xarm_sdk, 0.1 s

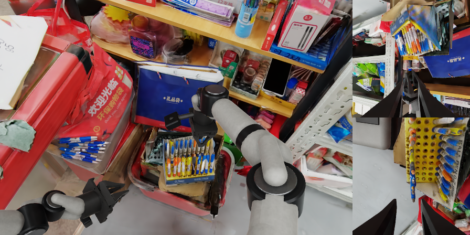R 486 -169 136, -32 0 -95, 94 14 -31, 29. L 329 51 142, 49 -67 -55, 81 59 0, 19. Camera 101 -82 970, 49 -1 -87, 1 -100 2
right.set_servo_cartesian([485.8, -168.7, 136.4, -161.8, -2.7, 97.7])
right.set_gripper_position(273)
left.set_servo_cartesian([328.7, 51.2, 142.1, 179.8, 56.6, 126.1])
left.set_gripper_position(176)

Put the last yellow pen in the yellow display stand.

right.set_servo_cartesian([486.4, -168.3, 139.3, -161.8, -2.9, 98.0])
right.set_gripper_position(281)
left.set_servo_cartesian([328.6, 51.1, 142.2, 179.8, 56.6, 126.1])
left.set_gripper_position(191)
